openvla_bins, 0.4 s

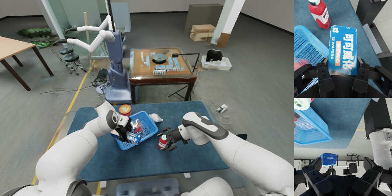R 84 289 824, -83 47 29, 17 71 -68, 85. L -120 269 872, 43 72 55, -31 68 -66, 50. Camera 1063, 0 -70 -72

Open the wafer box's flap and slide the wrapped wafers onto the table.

101 135 131 125 94 155 255 121 151 106 125 94 88 29
